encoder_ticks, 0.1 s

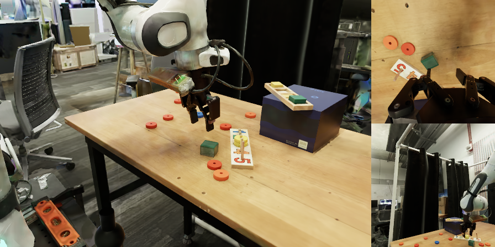R joints 3 0 -7 -143 1 153 -2, 514 -34 74, 17 -1 -99, 5 100 0, 59. Camera 12 -583 397, 58 71 -40, 78 -63 0
2085,2043,1967,424,2055,3788,2024,59

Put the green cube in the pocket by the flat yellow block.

2085,2032,1966,404,2059,3817,2001,59
